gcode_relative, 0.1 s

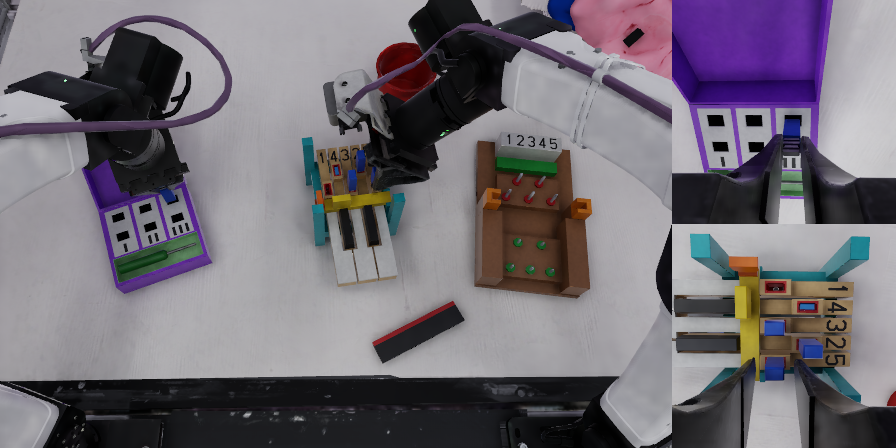R 327 -54 105, -10 67 -73, 99 14 0, 29. L 327 228 84, 40 19 -90, 36 -93 -3, 13. Camera -3 6 699, 40 -1 -92, -1 -100 1

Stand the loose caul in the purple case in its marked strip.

T1 G91 G1 X0.0 Y0.0 Z0.0 A0.0 B0.0 C0.0 S27.9
T2 G91 G1 X-0.4 Y0.6 Z-4.1 A-0.1 B-0.2 C0.0 S0.0
